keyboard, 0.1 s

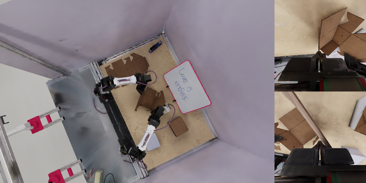R 164 1348 -52, 31 90 31, 58 8 -81, 0. L 42 1389 111, 20 91 -37, 88 -33 -33, 2. Camera 1490, 0 100 9, 100 0 0

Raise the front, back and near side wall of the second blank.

R> a1 f1 i1 e1 L> d1 f7 i1 j3 x2
